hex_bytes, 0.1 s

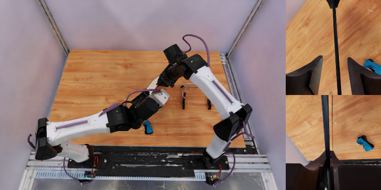R 82 704 488, -29 87 40, 73 47 -49, 5. L 14 697 386, 35 45 83, 70 46 -54, 44. Camera 956, 0 86 51, 100 0 0

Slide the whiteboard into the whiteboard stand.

7FB81A80D7DE7FE7E5FFF87B7E27767F48107F779A
